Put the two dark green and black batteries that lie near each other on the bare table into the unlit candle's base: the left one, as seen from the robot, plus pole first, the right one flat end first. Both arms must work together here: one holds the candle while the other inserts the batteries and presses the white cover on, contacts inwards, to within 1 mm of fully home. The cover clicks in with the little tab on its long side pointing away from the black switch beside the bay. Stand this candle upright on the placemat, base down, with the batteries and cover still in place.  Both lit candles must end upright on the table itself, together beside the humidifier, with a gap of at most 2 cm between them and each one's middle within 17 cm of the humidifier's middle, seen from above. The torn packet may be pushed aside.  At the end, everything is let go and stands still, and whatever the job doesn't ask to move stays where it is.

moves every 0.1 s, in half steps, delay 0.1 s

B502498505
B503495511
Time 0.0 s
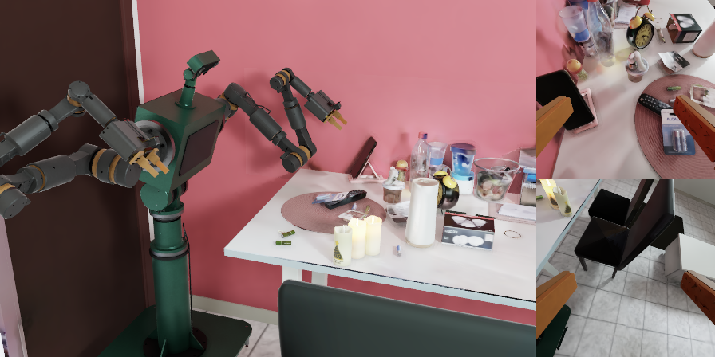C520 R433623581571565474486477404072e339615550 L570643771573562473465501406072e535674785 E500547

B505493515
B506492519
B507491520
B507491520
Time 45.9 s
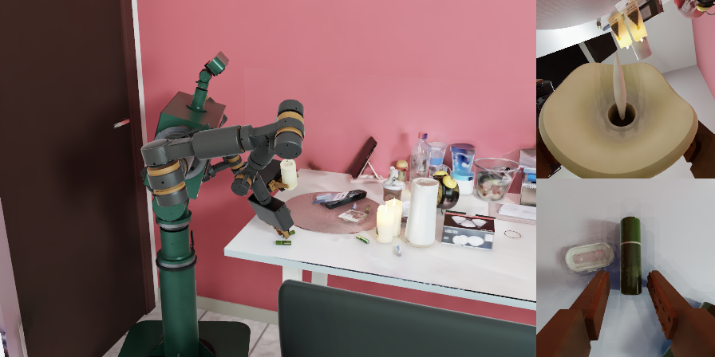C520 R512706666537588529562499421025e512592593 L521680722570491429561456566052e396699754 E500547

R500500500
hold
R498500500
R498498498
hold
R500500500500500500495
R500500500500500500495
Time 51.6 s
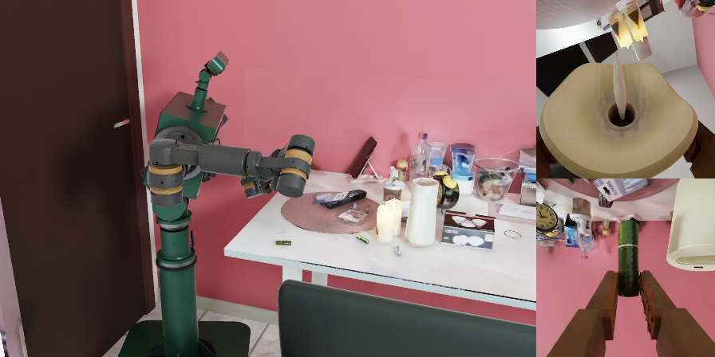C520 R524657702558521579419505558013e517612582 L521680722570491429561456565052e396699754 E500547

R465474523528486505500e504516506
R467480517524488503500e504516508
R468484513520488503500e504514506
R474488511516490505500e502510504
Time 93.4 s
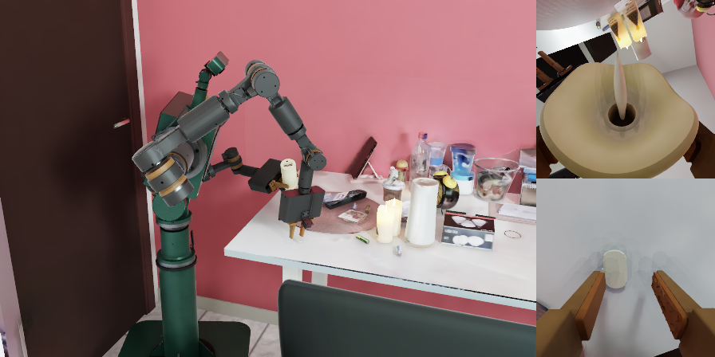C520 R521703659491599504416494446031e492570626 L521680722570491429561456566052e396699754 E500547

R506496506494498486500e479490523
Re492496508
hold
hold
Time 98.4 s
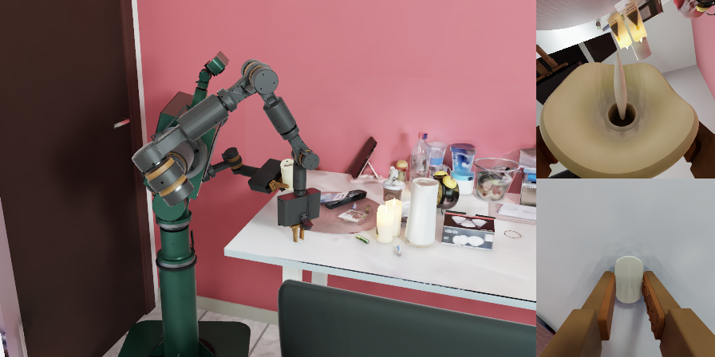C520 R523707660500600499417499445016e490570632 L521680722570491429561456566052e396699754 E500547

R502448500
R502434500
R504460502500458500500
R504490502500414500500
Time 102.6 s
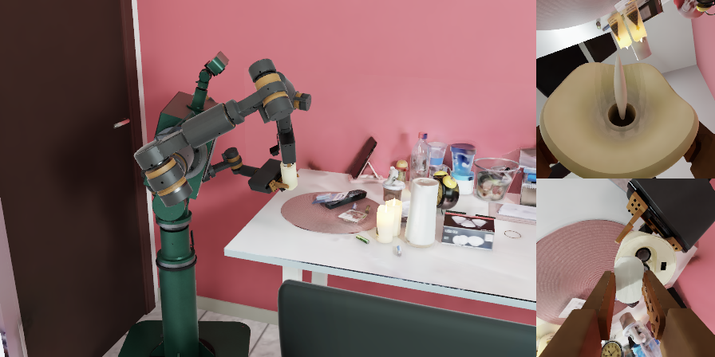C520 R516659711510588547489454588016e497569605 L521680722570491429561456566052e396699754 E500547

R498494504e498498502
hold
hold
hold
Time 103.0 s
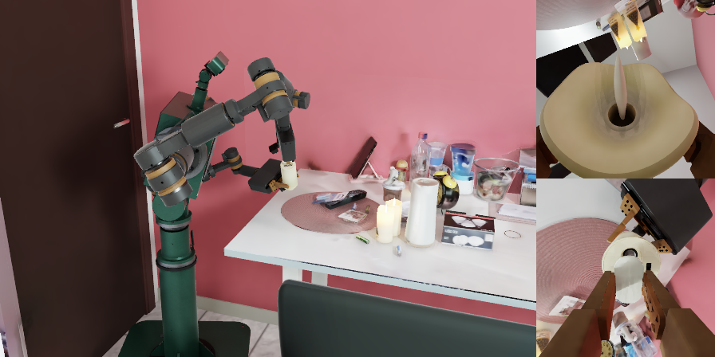C520 R516658712510587548485454587016e497569605 L521680722570491429561456566052e396699754 E500547

hold
R500502502
R500504504
R500504504
R502504504500498500500
R500504502
R500504502e488490510
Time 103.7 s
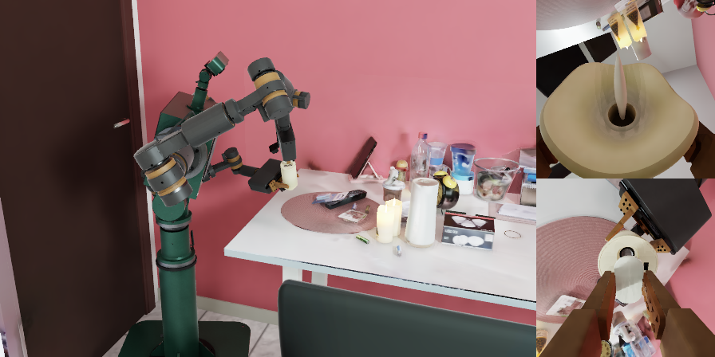C520 R516658713511587548484453587016e497569606 L521680722570491429561456566052e396699754 E500547

R502504504e486488512
R502504502
R500504504500498498500
R502504504
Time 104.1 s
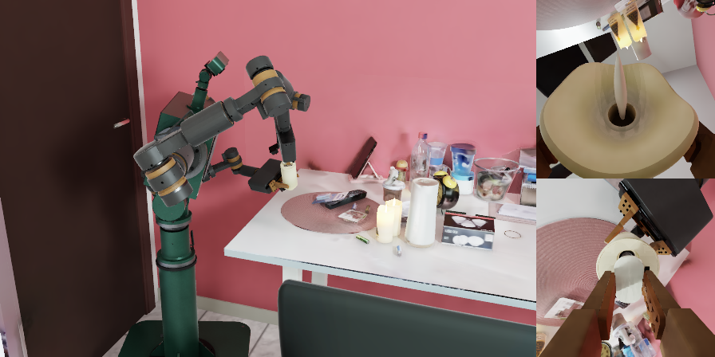C520 R516659714510587549484453587016e496568608 L521680722570491429561456566052e396699754 E500547

R502504502
R500504504
R500504504
R502504502
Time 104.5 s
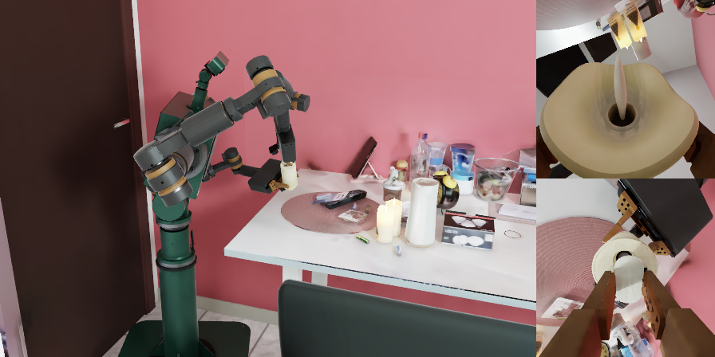C520 R516659714510587549483453587016e495568609 L521680722570491429561456566052e396699754 E500547

R502504502
R500504504e492494508
R500504502e492494510
R502504502
R500506502
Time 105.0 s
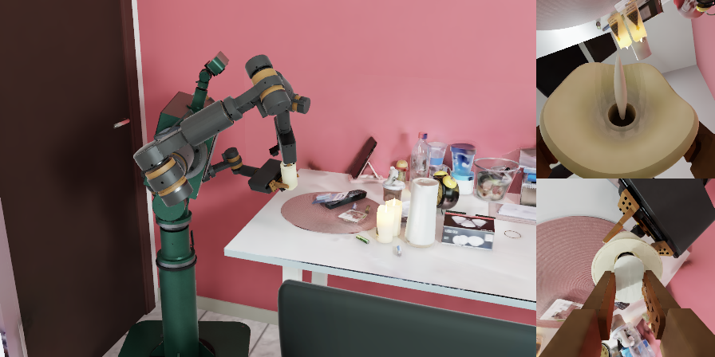C520 R516661715510587548483453587016e495567610 L521680722570491429561456566052e396699754 E500547

R500506502
R502504502
R500504504
R500504504
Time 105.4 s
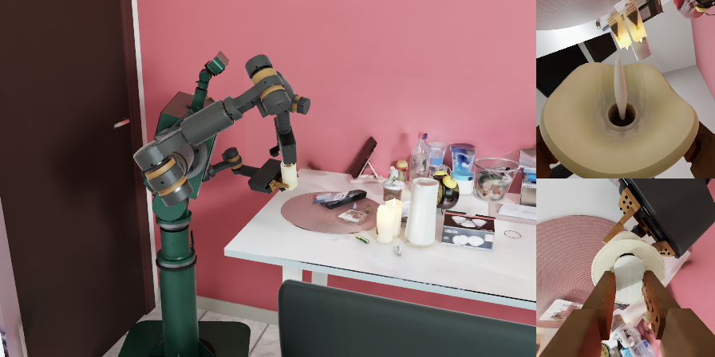C520 R516662715510587548483454587016e495567611 L521680722570491429561456566052e396699754 E500547

R502504502
R500504502
R500506504
R500500500
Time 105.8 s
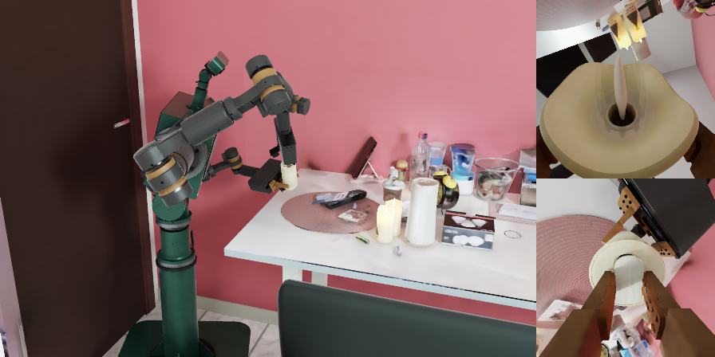C520 R517662716511587548483454587016e495568611 L521681723570491429561456566052e396699754 E500547

R500500500
hold
R500500500
R500498498
hold
R500500500500500500514
R500502500500500500508
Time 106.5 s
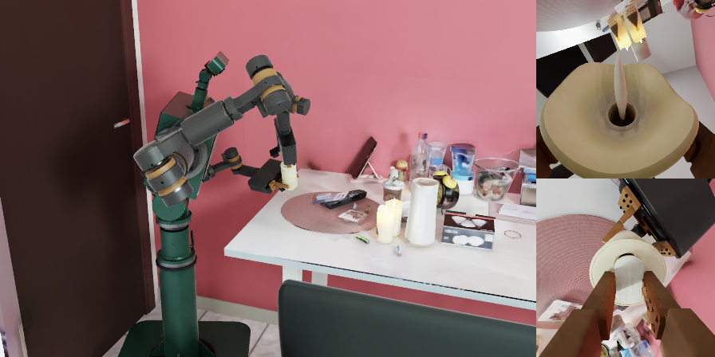C520 R517662715511587548483454587020e495568611 L521681723570491429561456566052e396699754 E500547

hold
hold
hold
hold
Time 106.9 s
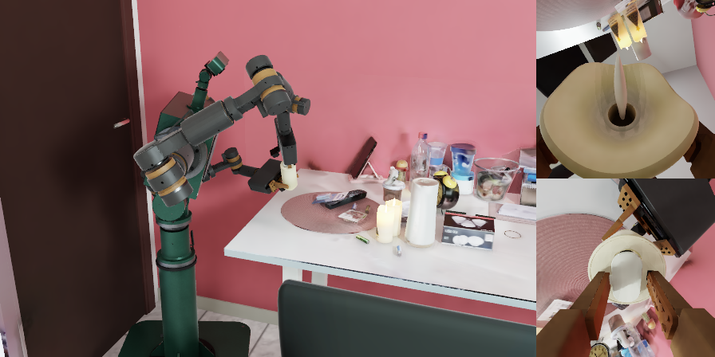C520 R517662715511587548483454587025e495568611 L521681722570491429561456566052e396699754 E500547

hold
R498490494
R498478488
R500486492500500500495
R502498498500500500495
R500500500500500500494
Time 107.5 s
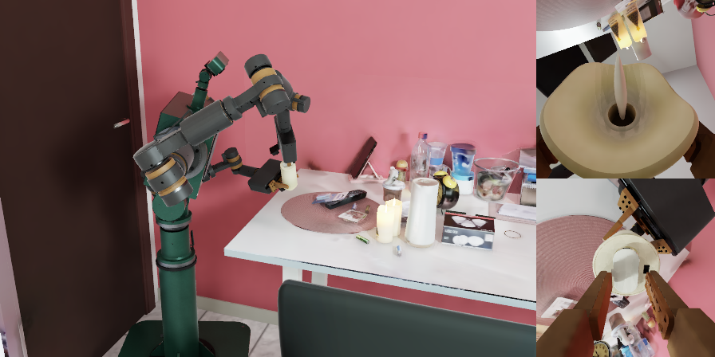C520 R516660714510587549483453587022e495567609 L521681722570491429561456566052e396699754 E500547

R500500500500500500494
R500500500500500500494
R500500500500500500494
R500500500500500500495
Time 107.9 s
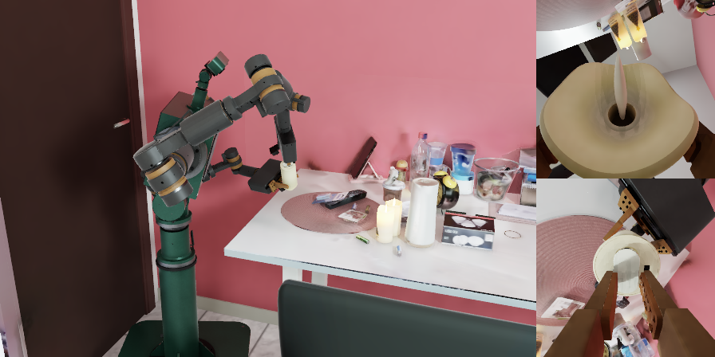C520 R516660714510587549483453587013e495567609 L521681722570491429561456566052e396699754 E500547

R500500500500500500495
R500500500500500500495
R500500500500500500495
R500500500500500500495
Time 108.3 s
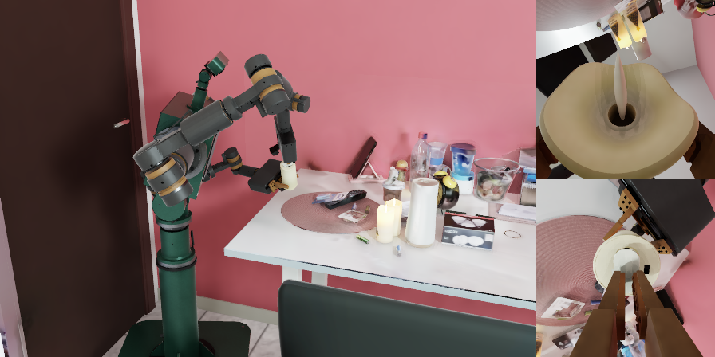C520 R516660714510587549483453587002e495567609 L521681722570491429561456566052e396699754 E500547

hold
hold
hold
R500500500500500500507
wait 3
R500502502
R500504502
R500506502
R500504502
R500504502
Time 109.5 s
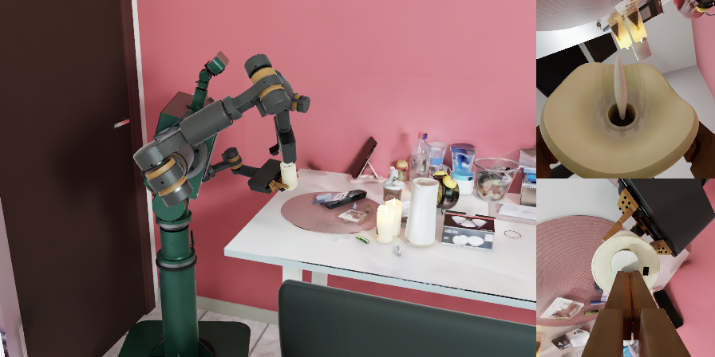C520 R516660714510587549483453587000e495567610 L521681722570491429561456566052e396699754 E500547

R500506502
R500506502
R502504502
R500504504
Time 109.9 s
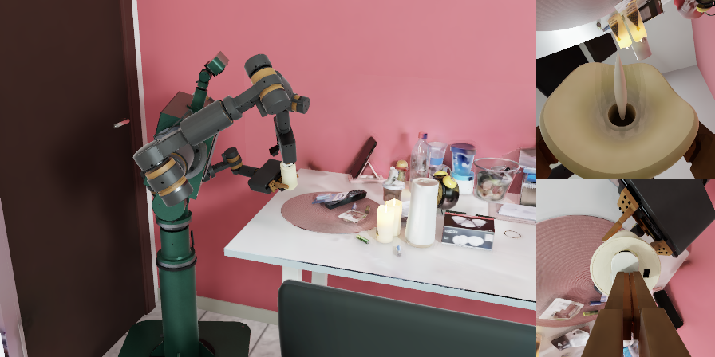C520 R516661715511587549483454587000e495567610 L521681722570491429561456566052e396699754 E500547

R500504504
R500504502
R500506502e494496508
R500506502e494496508
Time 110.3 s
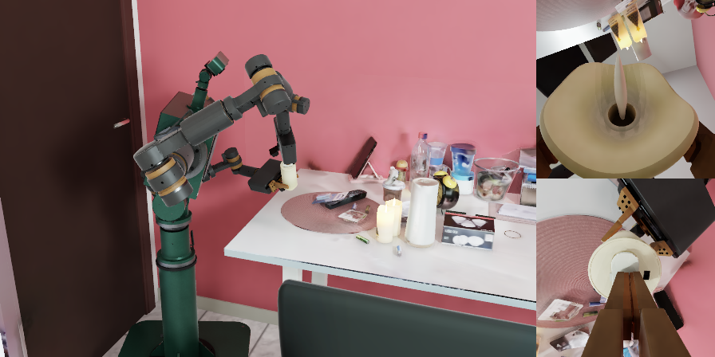C520 R516662715510587549483453587000e495567611 L521681722570491429561456566052e396699754 E500547

R502506502
R502504502
R500504502
R500504504
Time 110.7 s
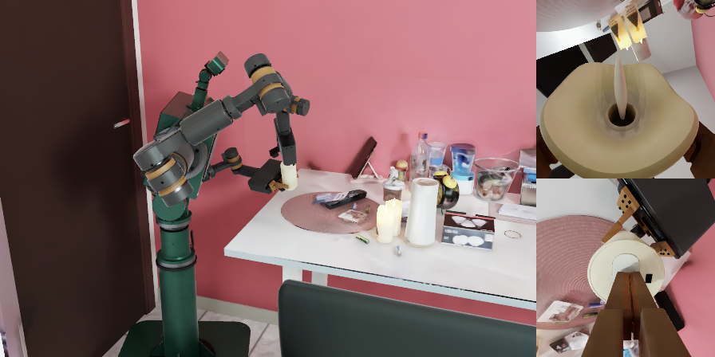C520 R516662716510587549483453587000e494567612 L521681723570492429561456566052e396699754 E500547

R500506504
R500500500
R500500500
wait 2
R498488494500500500514
R496474486500500500506
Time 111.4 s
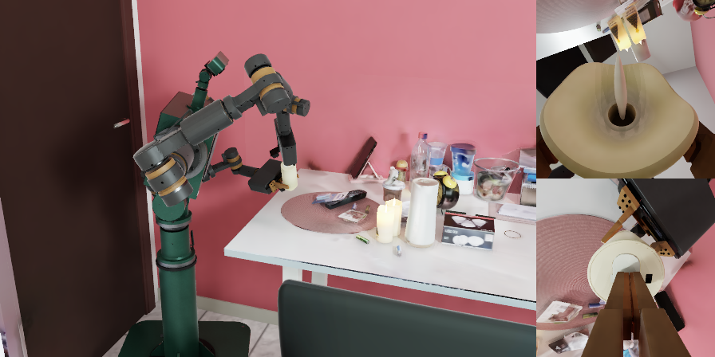C520 R517663716510587548483454587003e494567611 L521681723570492429561456566052e396699754 E500547

R495450472500500500540
R495430462500500500540
R499458478502500500540
R502490496502500498540
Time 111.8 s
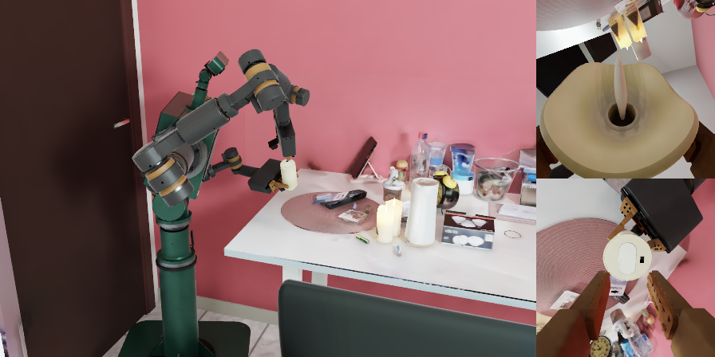C520 R516652710510587548483454587031e491563605 L521681722570491429561456566052e396699754 E500547

R500500500500500500535e494496504
R500500500500500500524
R500502500500500500512
hold
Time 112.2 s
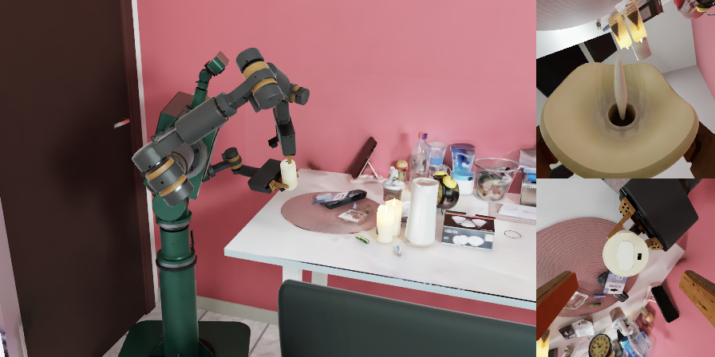C520 R515652710510587549483453587071e490562604 L521681722570491429561456566052e396699754 E500547

hold
hold
L502500500527496471490
L500500500554494444490
L498502498558494440490
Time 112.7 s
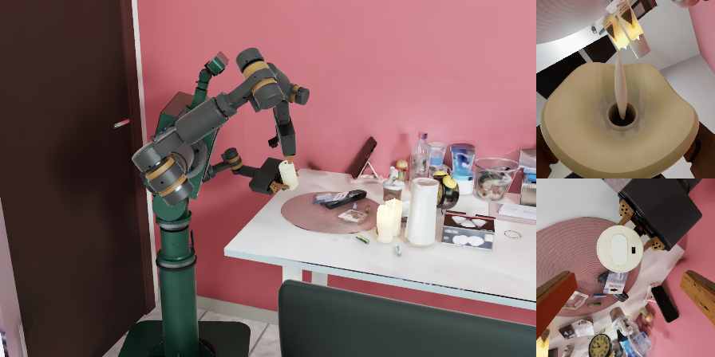C520 R515652710510587549483453587071e490562604 L521681722570491429551437559052e396702758 E500547

L498500498558494440490
L496502496560494440490
L498500496560494438490
L498500496560494440490
